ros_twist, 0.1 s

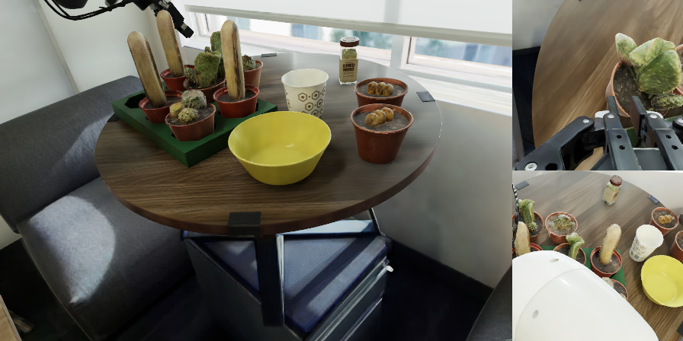R 770 279 136, 50 -34 -80, -27 -94 23, 19. Camera 229 -578 379, 52 62 -59, 71 -70 -11

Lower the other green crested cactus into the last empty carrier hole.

twist: {linear: {x: 0.043, y: -0.031, z: -0.072}, angular: {x: 0.00, y: 0.00, z: 0.00}}
gripper: {position: 0.019}
